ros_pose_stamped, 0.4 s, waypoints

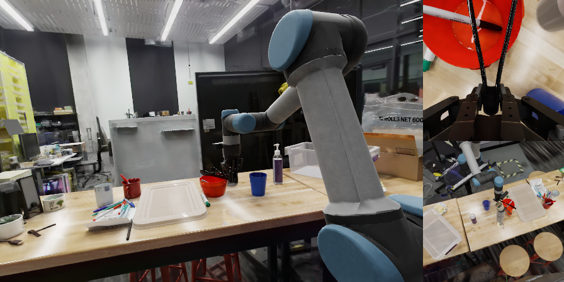R 606 -102 96, -1 0 -100, 4 -100 0, 21. Camera -25 535 382, 76 -63 -13, -64 -76 -6
pose: {position: {x: 0.6064, y: -0.1022, z: 0.0959}, orientation: {x: -1.000, y: -0.018, z: 0.003, w: 0.002}}
gripper: {position: 0.0211}

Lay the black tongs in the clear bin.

pose: {position: {x: 0.6058, y: -0.1038, z: 0.1302}, orientation: {x: -1.000, y: -0.015, z: 0.001, w: 0.002}}
gripper: {position: 0.0002}
